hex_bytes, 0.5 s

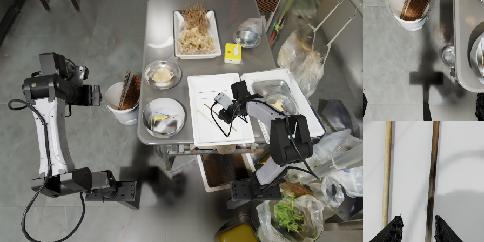R 196 900 504, -32 91 27, 68 3 73, 30. L -339 645 435, 2 88 47, 100 -2 0, 94. Camera 952, 0 88 47, 100 0 0

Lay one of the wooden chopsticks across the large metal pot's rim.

7DB7FD8C67FB7FF7FDAFA800800800800800800000
